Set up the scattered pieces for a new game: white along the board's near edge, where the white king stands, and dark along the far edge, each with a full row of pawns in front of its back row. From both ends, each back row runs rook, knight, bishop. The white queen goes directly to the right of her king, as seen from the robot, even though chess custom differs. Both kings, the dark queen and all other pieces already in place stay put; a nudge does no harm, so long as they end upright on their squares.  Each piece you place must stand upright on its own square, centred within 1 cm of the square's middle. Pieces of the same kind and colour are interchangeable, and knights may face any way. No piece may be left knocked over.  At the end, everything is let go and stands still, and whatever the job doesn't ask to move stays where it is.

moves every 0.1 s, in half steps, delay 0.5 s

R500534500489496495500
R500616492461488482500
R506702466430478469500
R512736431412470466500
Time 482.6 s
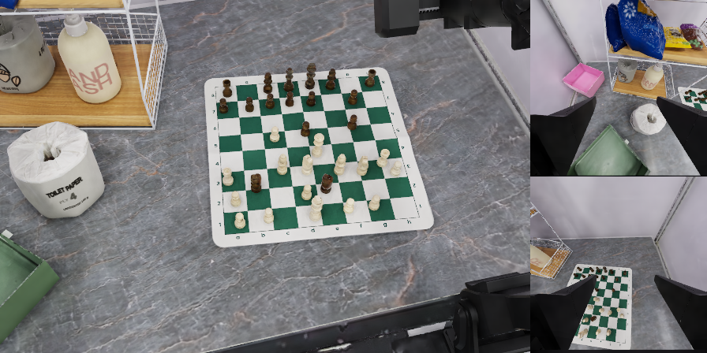C557 R550608381484565575598500521087 L400608353485564576598500519087

R517706409416470473500
R514630425444478483500
R506552464477490493500
R502510494
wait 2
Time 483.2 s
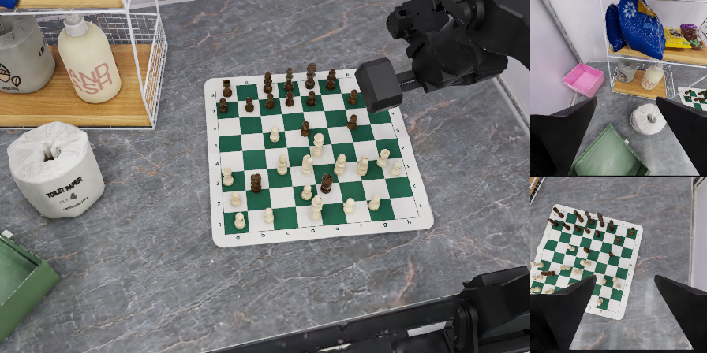C557 R552645373491594534592496538087 L400608353485564576598500519086

hold
R500506500500500500460
R501516498500500500460
R501522498500500500460
R501522498500500500475
R501522498
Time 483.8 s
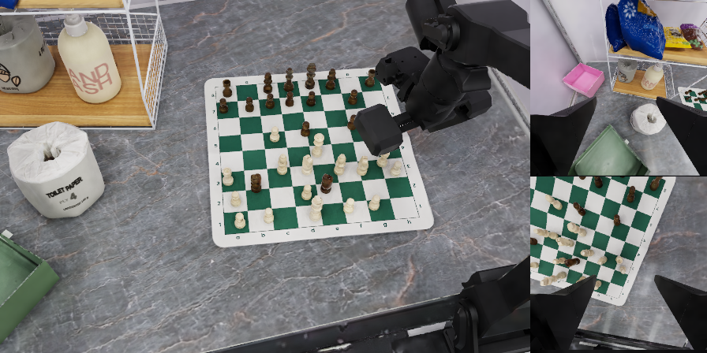C557 R553657367493598516589499545087 L400608353485564576598500519086

R501524498
R501524498
R501522496
R501524498
R501530498
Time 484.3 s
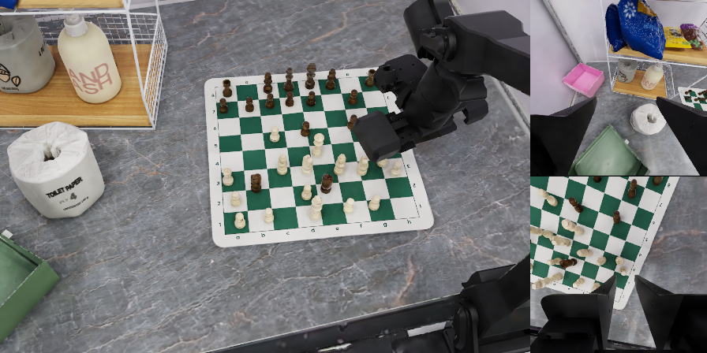C557 R553660366493598517589498545026 L400608353485564576598500519086

R502530501
R502530499
R500526500
R500516500
R500512500
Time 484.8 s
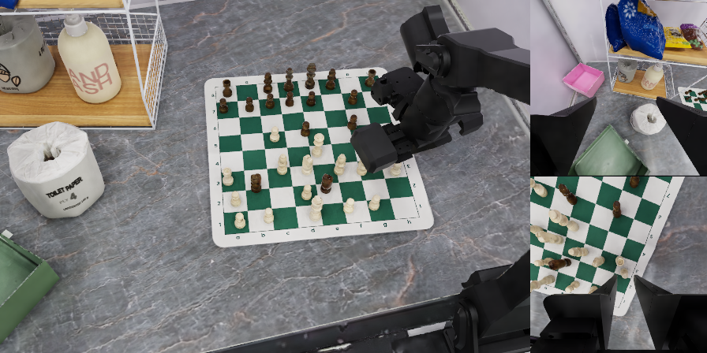C557 R553666366493598517589498545025 L400608353485564576598500519086

R501512498
R501510498
R501504498
R500502500498500499475
R501502498498500499475
